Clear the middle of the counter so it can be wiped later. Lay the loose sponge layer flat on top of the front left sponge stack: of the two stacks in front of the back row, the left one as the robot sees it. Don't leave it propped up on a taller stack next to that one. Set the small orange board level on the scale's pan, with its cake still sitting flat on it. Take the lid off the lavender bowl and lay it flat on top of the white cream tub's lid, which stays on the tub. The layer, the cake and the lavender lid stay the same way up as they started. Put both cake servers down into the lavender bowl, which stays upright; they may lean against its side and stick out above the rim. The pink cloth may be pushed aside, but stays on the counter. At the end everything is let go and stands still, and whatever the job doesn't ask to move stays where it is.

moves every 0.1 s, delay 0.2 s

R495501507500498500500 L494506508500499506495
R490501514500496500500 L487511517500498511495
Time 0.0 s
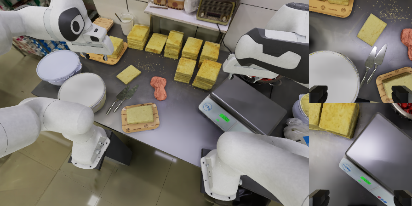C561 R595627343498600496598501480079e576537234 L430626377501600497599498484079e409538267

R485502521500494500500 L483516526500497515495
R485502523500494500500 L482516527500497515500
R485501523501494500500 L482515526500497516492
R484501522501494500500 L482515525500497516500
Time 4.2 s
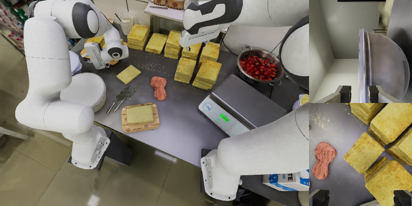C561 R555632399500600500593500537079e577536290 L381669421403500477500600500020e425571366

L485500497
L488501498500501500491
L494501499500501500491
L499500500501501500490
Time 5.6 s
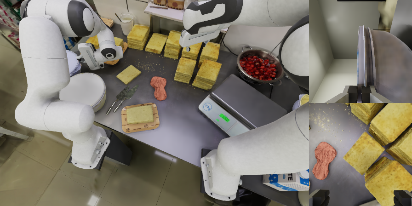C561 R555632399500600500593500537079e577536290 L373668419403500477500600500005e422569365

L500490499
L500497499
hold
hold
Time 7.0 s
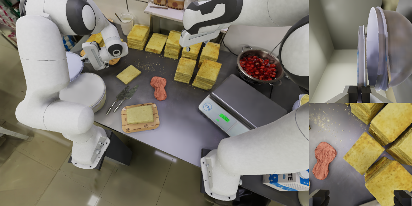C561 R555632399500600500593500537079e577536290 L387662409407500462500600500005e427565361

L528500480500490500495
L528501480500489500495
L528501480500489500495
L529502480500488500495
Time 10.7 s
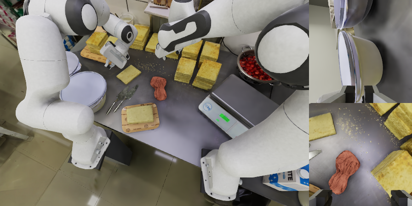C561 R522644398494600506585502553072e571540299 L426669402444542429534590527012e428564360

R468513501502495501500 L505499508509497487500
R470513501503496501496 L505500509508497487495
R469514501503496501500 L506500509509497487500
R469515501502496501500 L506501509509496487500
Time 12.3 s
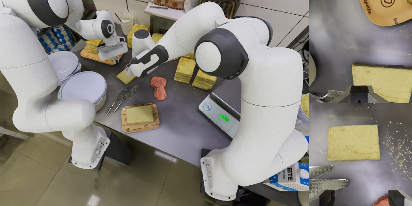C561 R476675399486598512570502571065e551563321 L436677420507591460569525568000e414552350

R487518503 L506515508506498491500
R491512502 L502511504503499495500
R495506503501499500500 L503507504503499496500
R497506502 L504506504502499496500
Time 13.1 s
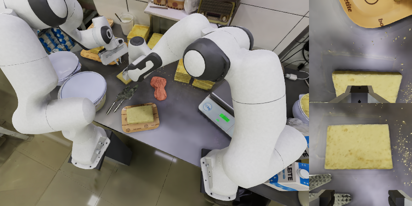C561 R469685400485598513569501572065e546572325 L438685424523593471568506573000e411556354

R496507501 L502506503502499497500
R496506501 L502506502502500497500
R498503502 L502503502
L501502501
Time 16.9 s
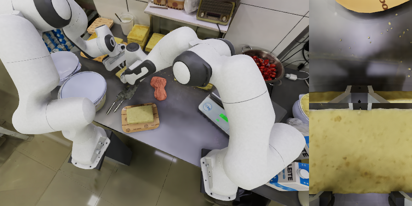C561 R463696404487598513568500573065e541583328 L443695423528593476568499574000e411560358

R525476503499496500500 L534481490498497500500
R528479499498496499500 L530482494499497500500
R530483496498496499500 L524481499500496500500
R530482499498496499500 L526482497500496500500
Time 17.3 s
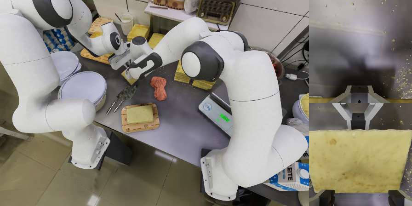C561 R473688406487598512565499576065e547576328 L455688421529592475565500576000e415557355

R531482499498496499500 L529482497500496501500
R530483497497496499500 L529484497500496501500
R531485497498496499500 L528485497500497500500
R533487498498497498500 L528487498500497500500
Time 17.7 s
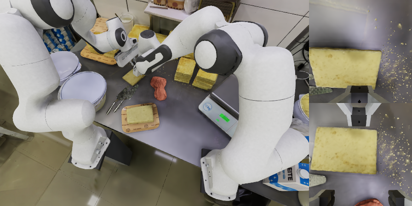C561 R485681406489599510561499579065e555568327 L466681421530593477561500580000e419554352

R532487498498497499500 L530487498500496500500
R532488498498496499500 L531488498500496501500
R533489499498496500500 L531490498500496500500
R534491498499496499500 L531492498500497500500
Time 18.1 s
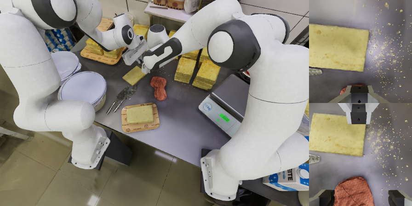C561 R498676407491599507557499582065e562561324 L478676420531593479557500582000e423552350

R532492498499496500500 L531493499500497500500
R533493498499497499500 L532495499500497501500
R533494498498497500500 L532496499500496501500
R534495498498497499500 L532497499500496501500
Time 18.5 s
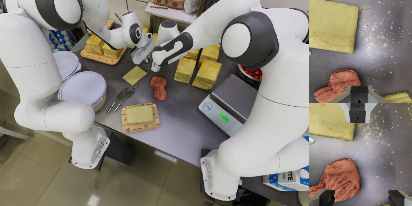C561 R511673407492600506553499585065e568557322 L490673419532592480553500585000e427552349

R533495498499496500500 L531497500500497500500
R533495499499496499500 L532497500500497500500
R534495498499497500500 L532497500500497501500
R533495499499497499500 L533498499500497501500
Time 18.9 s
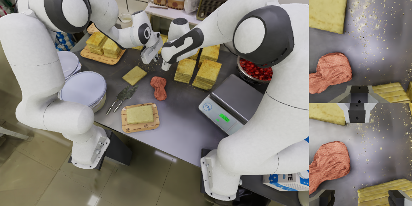C561 R527671408494600504549500587065e574553320 L505671419533592481548500587000e433555350

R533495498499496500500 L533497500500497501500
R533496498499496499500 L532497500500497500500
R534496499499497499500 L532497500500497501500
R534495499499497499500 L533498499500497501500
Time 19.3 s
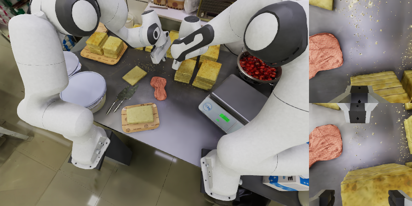C561 R541670408495600503545499589065e579551317 L519670418534592483545500589000e439558351

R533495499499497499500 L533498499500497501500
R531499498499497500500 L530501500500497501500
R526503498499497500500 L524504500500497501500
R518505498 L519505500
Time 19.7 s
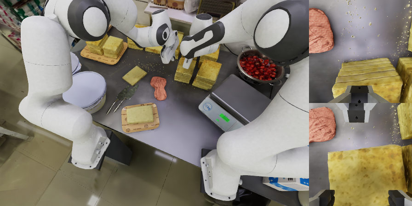C561 R555668409497600502541499591065e583549316 L532669418535592484541500591000e445562352

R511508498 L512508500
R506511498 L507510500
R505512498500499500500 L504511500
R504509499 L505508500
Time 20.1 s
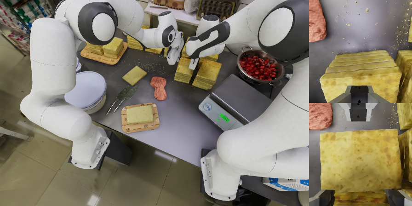C561 R562670408497600501540500592065e586550316 L539671417535593485539501592000e449565353

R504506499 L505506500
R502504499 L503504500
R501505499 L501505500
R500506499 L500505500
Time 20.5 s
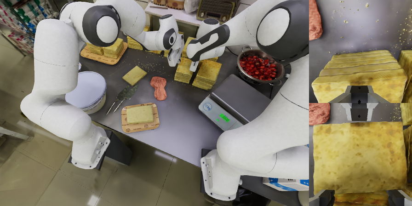C561 R564674408497600501539500592065e586551317 L541675417535592485539501592000e450568354

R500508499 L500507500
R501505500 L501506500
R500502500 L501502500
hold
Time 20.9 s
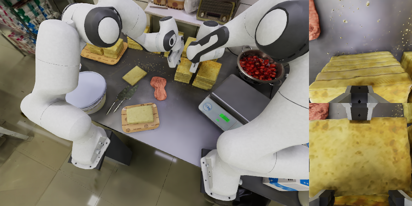C561 R564676408497600501539500592065e587552318 L541677417535593485538501592000e451569355

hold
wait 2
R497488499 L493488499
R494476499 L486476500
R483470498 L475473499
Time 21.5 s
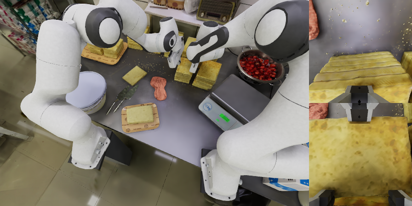C561 R564677408497600501539500592065e587552319 L541677417535593485539501592000e451569355

R475476496500502501500 L469480499500502500500
R468492495500504502500 L466494499500503499500
R468500496501504503500 L466498501500503499500
R469503497501504503496 L466500502499504499500
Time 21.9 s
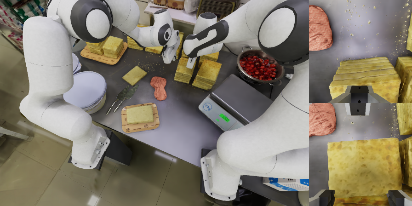C561 R556667408497600502541500591065e584548314 L531668418534593485540500592000e445561351

R468504497501504502500 L467501501500504500500
R467503497501504502500 L467500501500504500500
R467502498501504502500 L467500500500504499500
R469503498501504502500 L467500501499504499500
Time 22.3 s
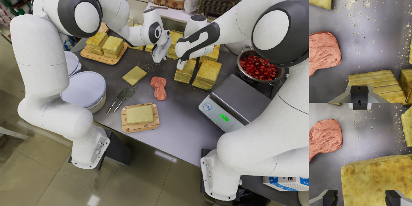C561 R543667406494600503546500589059e580549315 L517668419533593483545500589000e439557350

R469504498501504502500 L466501501499504499500
R467505499502504502500 L467502501500504500500
R468506499501503502500 L467503501500504500500
R469508499501503501500 L467505501500504500500
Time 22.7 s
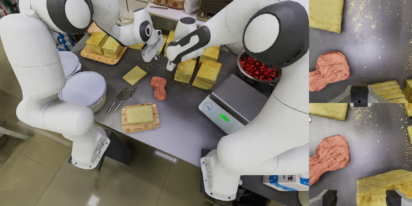C561 R529668405491599506551500586059e576550316 L503669420532593481550500587000e433554349

R470508499501504501500 L467505502500504499500
R469509499502504501500 L467507501500503499500
R469510499501504502500 L467508501499503500500
R471511499501504502500 L468510501499504500500
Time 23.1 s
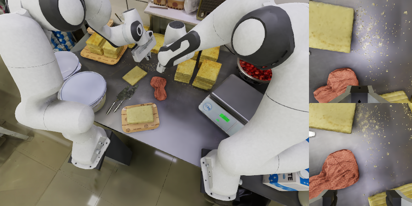C561 R516671404490599508555499583059e570553319 L489671422531593480554500584000e428552349

R471512499501503502500 L469510502500504500500
R471513499502503501500 L469513502500504500500
R470514499501504501500 L470515502500504500500
R470514500501504501500 L470515502500504500500
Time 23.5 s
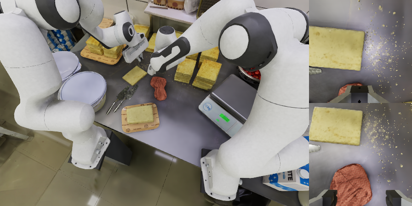C561 R504676402487599509560500580059e565557322 L476675422530593478559501581000e424552350

R471514500501503502500 L470515502500504500500
R484508501 L483509501
R487508501501502501500 L486508501500502499500
R486506501 L486508502
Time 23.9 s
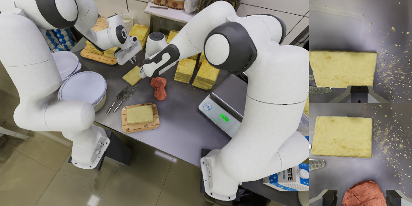C561 R492681402486598511563500578059e558562324 L464681423529593476563501578000e421554352

R480509499501502501500 L481510502500502500500
R487507499 L488507501
R494504502 L494504501
R494503502 L493504501500501500500
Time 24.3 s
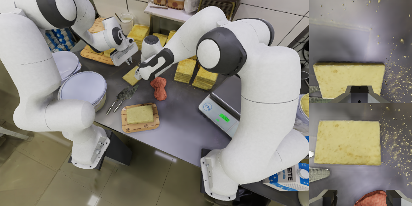C561 R486684401485598512565500576059e554566325 L457684424528593475565501576000e419555354

R490504500500501500500 L490506501
R491504500 L492505501500501499500
R494503501501501500500 L494504501
R494503501 L494504501500501500500
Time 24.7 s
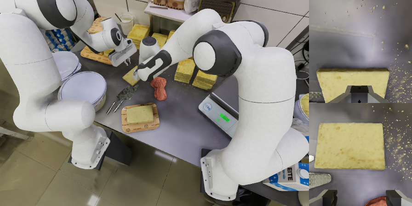C561 R483686401485598513566500575059e552567325 L454686424528593475566501576000e418556354

R493504500500501501500 L494504500
R494503500 L495503501
R497501501 L497502501
hold
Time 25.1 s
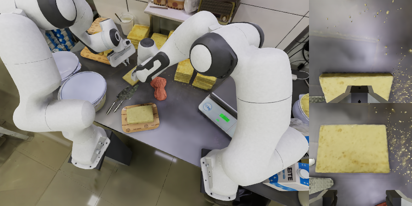C561 R481687401485598514567500574059e551569326 L452687424528593475566501575000e417557355

hold
hold
hold
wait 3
R500511501 L501510499
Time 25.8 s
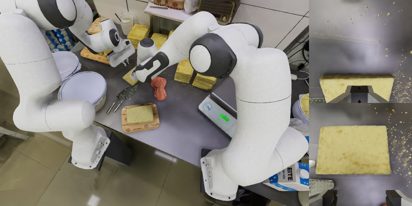C561 R480687401485598513567500574059e550570326 L451687424528593475566501575000e417557356

R499521501 L501520499
R498528502 L502528498
R498527503 L502527499
R497519504 L504519498
R497515505 L504514498
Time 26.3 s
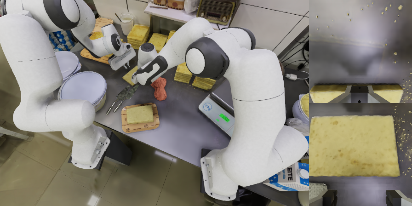C561 R480696401484598513567501574059e549575329 L452696424528593475566500575000e417561359

R494507507 L506507495
R492503508 L508503493
R490500509 L509500491
R500500500 L500500500
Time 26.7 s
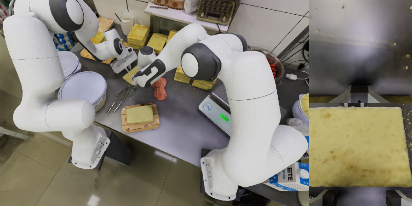C561 R479701403484598513567501574059e547580330 L453701423528593474567500575000e417564362

R500500500 L500500500
L498500501
R499499502
hold
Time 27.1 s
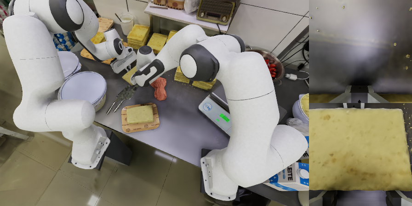C561 R477701404484598513567501574059e546581331 L453701423528593475566500575000e417564362

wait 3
R500500500 L501499499
L500498499
R497499502 L502498497
R493500504 L504498495
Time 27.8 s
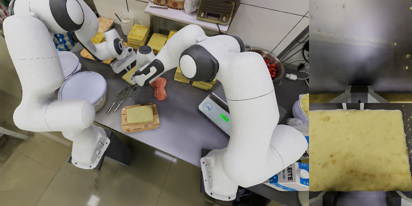C561 R477701405485598513567500574059e546581331 L453701423528593475566500575000e418564362

R491500507 L506499494
R489499508 L508500493
R490499507 L509500492
R491498507 L509500491
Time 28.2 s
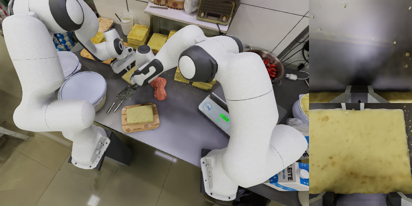C561 R476701405486598512567500574059e545582331 L453700422528593476566500575000e418564361

R491492506502499502500 L509494491
R491486506502499502500 L509488491
R492481506502500502500 L510483490
R492478505502500502500 L511484490
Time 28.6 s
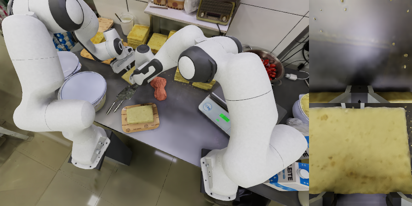C561 R476701405487598512567500575059e545583331 L453700423527593476566500575000e418563361

R492485504502500503500 L510492489497501499500
R492491504502500503500 L510499490
R492494505501500503500 L510502490
R492494506 L510502491
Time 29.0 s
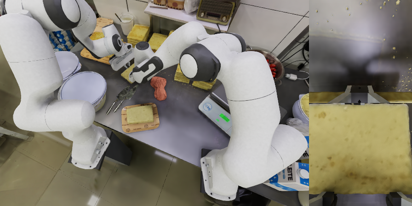C561 R476696406487598512566499575059e546579330 L453694423527593476566500575000e418559358

R492494506 L510502491
R492494506502500503500 L510502491
R492494506502500503500 L510502491
R492494506502500503500 L510502491
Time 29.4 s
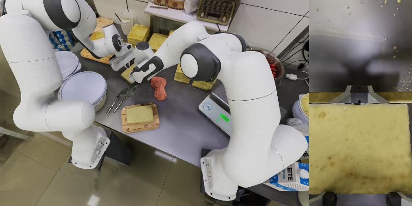C561 R476696405487598512566500575059e546579330 L453694422527593476566500575000e418560358

R492493506 L510502491
R492493506 L510502491
R495490506 L513500491
R498487506501499502500 L515498491498500499500
R504482506 L521493491498499499500
R507478506501498502500 L525490490498498499500
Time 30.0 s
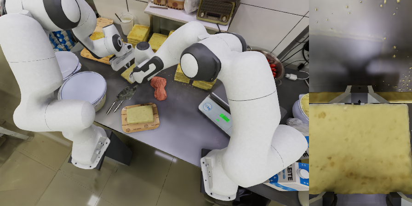C561 R476696405487598512566500575059e547579330 L454694423527593476566500575000e418559357

R513476506501497501500 L530486489498498499500
R516476506500497501500 L533485489498498499500
R518475506500497501500 L536483489498497500500
R519475506500496501500 L537482489498497500500
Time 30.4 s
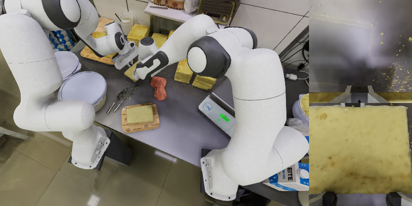C561 R484690406488599511564499577059e551573329 L460689423529593477563499577000e420557355

R520476506500496501500 L538483489498497499500
R520477506500497501500 L538484490497497499500
R520479505500497501500 L539485490497497499500
R521480505500497501500 L540485490498498499500
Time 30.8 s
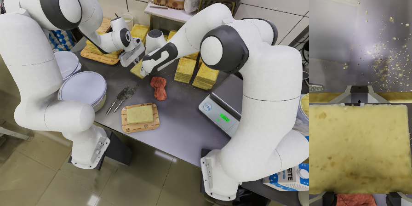C561 R494683407490599508560499580059e558566327 L470682422529593479560499580000e424555352

R521482505500496502500 L540487490498498499500
R521483506500496502500 L540488491498497499500
R522485506500497501500 L541490491498497500500
R523486505501497501500 L542490491498497499500
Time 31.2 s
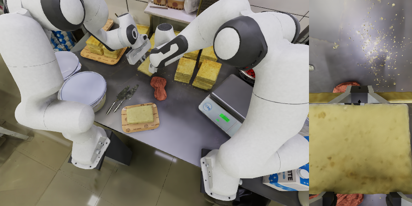C561 R509677408492600505555500583059e565560324 L484676422531593480555499583000e428553350

R522488505501497502500 L542493491498497499500
R523489505501497502500 L542494492498497499500
R523491506501497502500 L543496493499497500500
R523491505501497501500 L543496493
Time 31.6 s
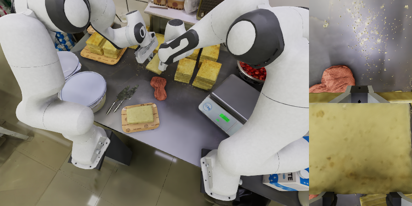C561 R522673409494600504551500586059e571556322 L497672421532593481551500586000e432554349

R522492505500497501500 L542497492499498500500
R522491505500497501500 L542497493498497499500
R522491505501497502500 L542496493499497499500
R522492505501497502500 L543496494499497499500
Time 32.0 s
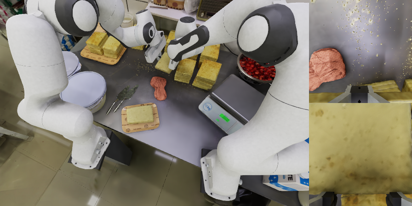C561 R537671410496600502547500588059e577553320 L510671421533593483547500588000e438556350

R522493505501497501500 L542496494499497500500
R522492505501497501500 L541496495499497500500
R523493504501496501500 L541496494499497500500
R522493503500496501500 L540497494
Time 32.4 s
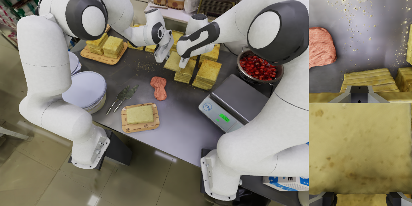C561 R551670411497600501543500590059e582551318 L524669421534593484543500590000e443560351

R509495503 L527498495499499499500
R504501503 L522503496499499499500
R502505503501499501500 L520507496499498499500
R508508502 L525509496
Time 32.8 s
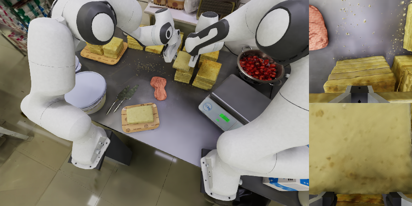C561 R562668411498600500540501592059e585550317 L534669420534593485540500592000e449563351

R501504503 L519504496
R494504502 L511503497
R492506502 L508505496
R494509502501499501500 L510508496
